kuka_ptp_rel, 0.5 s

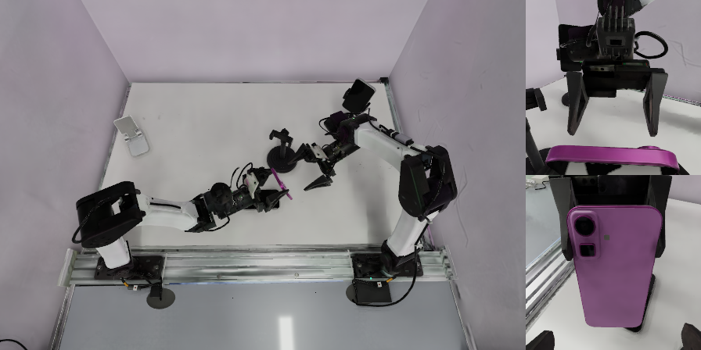R joints 23 105 76 -64 -64 -94, 241 -131 170, -38 82 -43, 90 43 1, 95. L joints -67 105 46 58 -5 1, 207 -62 197, 46 -89 -3, -89 -46 -2, 72. Camera -150 -24 948, 45 1 -89, -1 -100 -1

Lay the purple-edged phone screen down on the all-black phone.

R: PTP_REL {A1 -0.02, A2 -0.40, A3 -0.33, A4 0.44, A5 0.20, A6 0.34}
R: GRIP(95.0)
L: PTP_REL {A1 -0.01, A2 0.09, A3 -0.17, A4 0.46, A5 -0.17, A6 0.05}
L: GRIP(30.8)
